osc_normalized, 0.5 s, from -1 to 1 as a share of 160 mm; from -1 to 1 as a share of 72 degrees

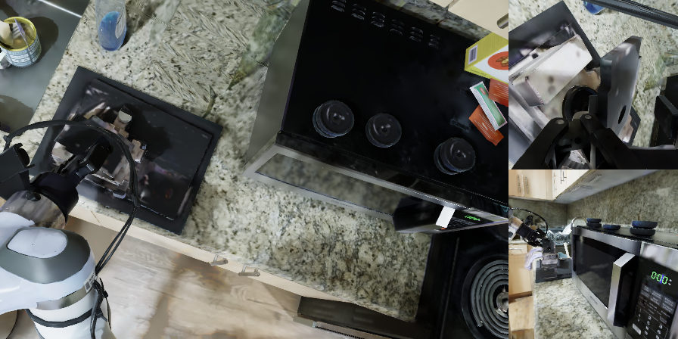R 676 285 157, 73 -38 -57, 20 -68 71, 58. Camera 452 208 1006, 21 -25 -95, -5 -97 24

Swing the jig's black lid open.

[-0.199, -0.245, 0.059, 0.457, -0.239, -0.346, -0.30]
